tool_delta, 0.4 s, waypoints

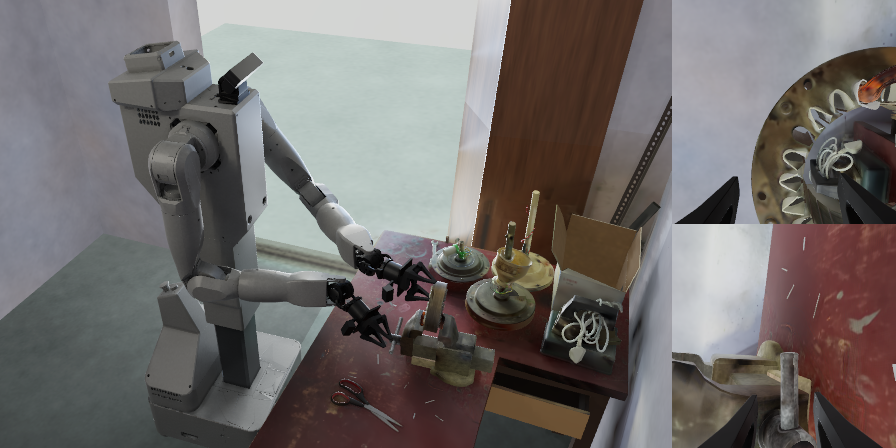R 149 1292 1269, 64 33 -70, -42 91 4, 35. L 268 1097 1274, 79 1 -61, -1 100 1, 59. Base. Camera 1365, 0 56 83, 100 0 0

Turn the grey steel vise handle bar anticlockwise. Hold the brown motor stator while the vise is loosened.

R502501529500501500501 L503497532500500499501
